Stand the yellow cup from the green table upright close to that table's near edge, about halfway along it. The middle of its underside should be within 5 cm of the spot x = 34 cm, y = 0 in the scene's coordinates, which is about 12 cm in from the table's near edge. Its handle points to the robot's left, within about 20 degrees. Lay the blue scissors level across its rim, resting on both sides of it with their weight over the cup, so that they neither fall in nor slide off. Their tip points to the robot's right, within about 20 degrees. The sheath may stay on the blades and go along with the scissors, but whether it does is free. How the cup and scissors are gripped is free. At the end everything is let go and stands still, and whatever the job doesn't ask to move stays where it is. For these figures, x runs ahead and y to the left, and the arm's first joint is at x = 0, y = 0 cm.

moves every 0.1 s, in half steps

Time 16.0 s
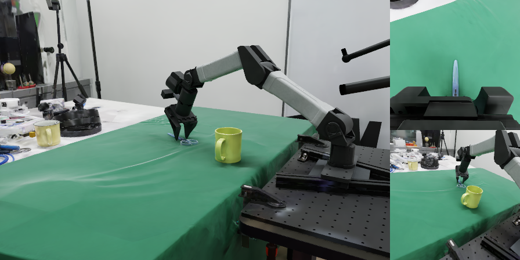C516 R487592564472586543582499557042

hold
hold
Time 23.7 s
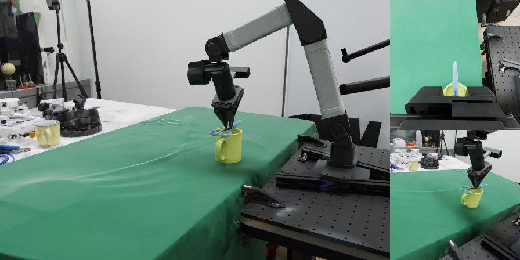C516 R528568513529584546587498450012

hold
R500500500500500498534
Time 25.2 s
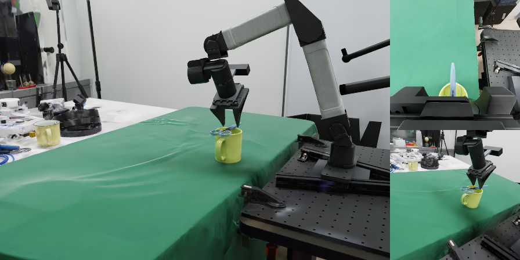C516 R529564512532583545586493450046

R464418473504482509500
R453414453504472509500
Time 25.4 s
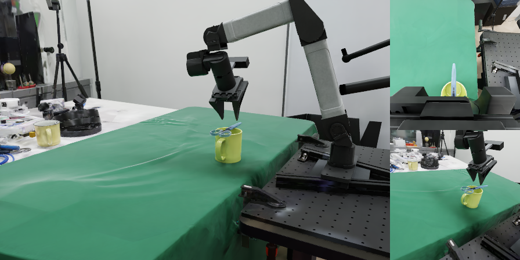C516 R527559510530584546588494454046

R454430448504472507500
R463444461504476507500
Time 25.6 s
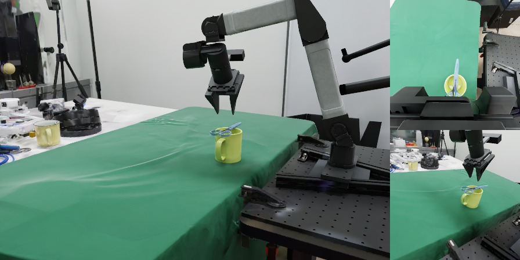C516 R524554506525584548592495461046

R478466482501488506500
R488478492501494504500
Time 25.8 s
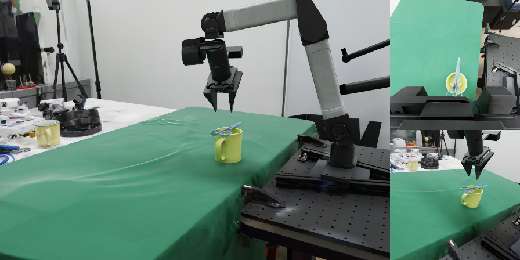C516 R523552505523584549593496463046

R491484496
R491486496
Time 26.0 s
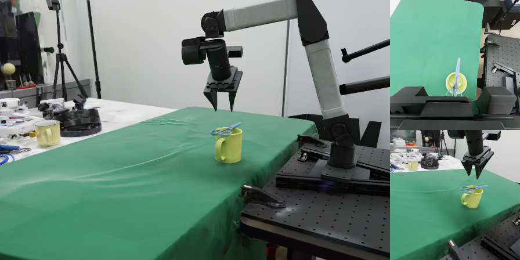C516 R523552505523584549593495464046

R491488496
R491488498
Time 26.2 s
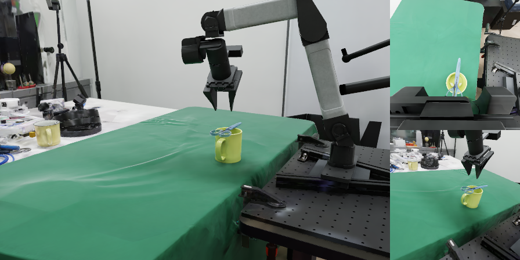C516 R523551505523584549593496464046

R493490497
R495492497
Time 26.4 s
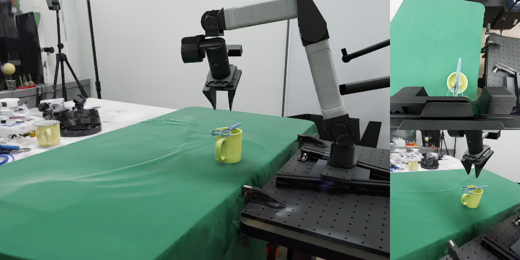C516 R522551504522584549593497464046

R498496498
hold
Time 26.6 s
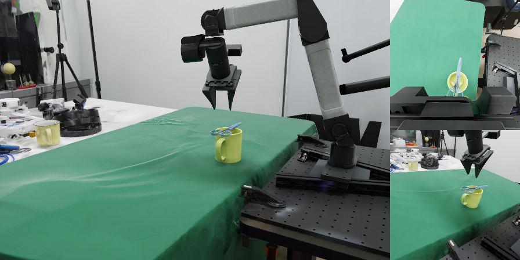C516 R522550504522584550593497465046

hold
hold
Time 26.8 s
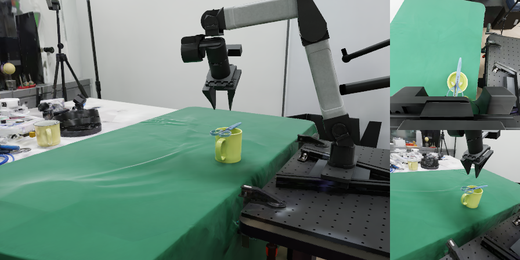C516 R522550504522584550593497465046

hold
hold
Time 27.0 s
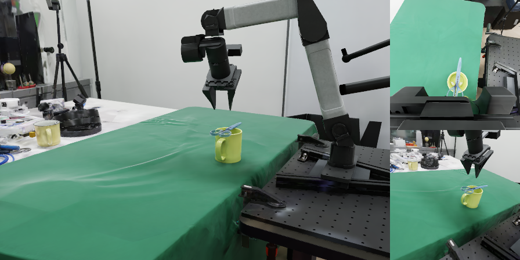C516 R522550504521584550593497465046

hold
hold
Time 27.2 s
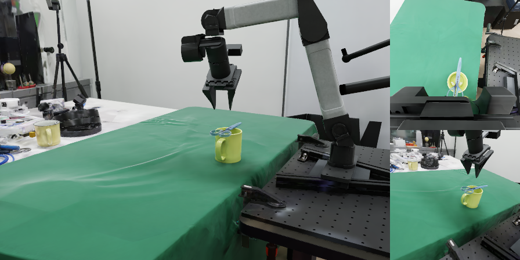C516 R522550504521584550593497465046

hold
hold
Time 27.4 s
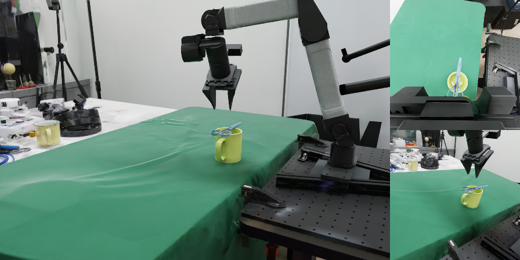C516 R522550504521584550593497465046

hold
hold
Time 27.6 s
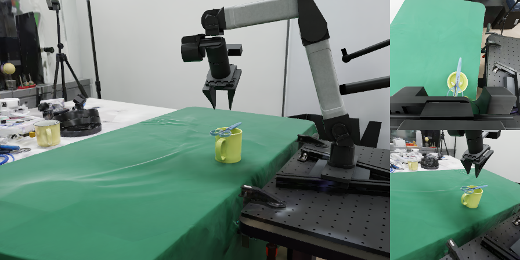C516 R522550504521584550593497465046

done
